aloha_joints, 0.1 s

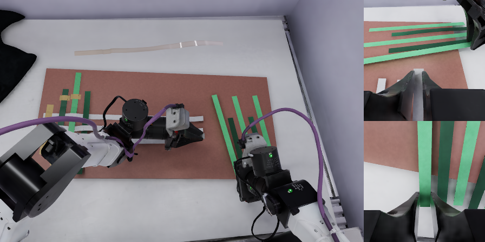R joints 15 55 25 -35 2 5, 176 -258 34, 42 8 -90, 18 -98 0, 15. L joints -43 128 63 59 49 3, 304 -141 81, -2 -100 -8, -100 2 1, 14. Camera 18 -1 847, 39 -12 -91, -4 -99 11
[-0.753, 2.236, 1.106, 1.026, 0.850, 0.055, 0.15, 0.267, 0.956, 0.434, -0.608, 0.036, 0.084, 0.16]

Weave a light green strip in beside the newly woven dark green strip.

[-0.753, 2.236, 1.106, 1.026, 0.850, 0.054, 0.07, 0.261, 0.939, 0.467, -0.637, 0.033, 0.075, 0.09]
